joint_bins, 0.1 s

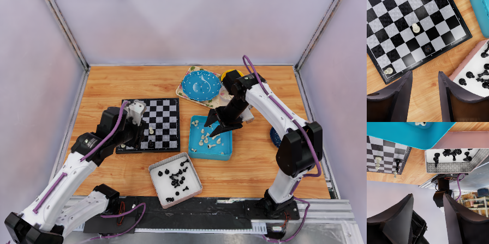R joints 25 101 91 -80 -25 92, 253 -74 186, -17 38 -91, -92 -39 1, 41. L joints -27 50 51 -43 -1 1, 225 195 197, 66 -32 -68, -45 -89 -1, 34. Camera -169 11 958, 51 2 -86, 2 -100 -2

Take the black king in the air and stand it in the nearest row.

128 128 128 128 128 128 124 128 128 128 128 128 128 99
